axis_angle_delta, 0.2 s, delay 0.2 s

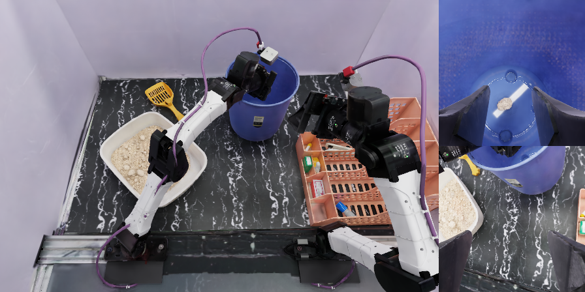R 251 -194 375, 82 31 -48, 13 -92 -38, 86. L 503 -122 228, 65 -61 -45, -67 -74 2, 46. Camera -182 27 972, 51 1 -86, 0 -100 -1

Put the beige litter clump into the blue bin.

right position: 0.0 0.0 0.0
left position: 0.7 0.2 1.3; rotation: -0.30 -0.74 0.60 3.3; gripper: 4.7
